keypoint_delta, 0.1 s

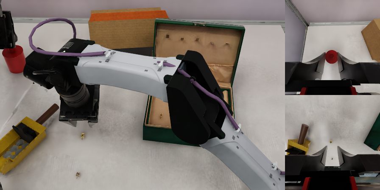R -146 636 491, -1 91 42, 100 1 2, 37. L -395 578 759, 3 40 92, 100 0 -3, 39. Camera 699, 1 74 67, 100 -1 0

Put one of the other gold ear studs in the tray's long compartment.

R489511497488495505497499506 L500500500504500500495499500
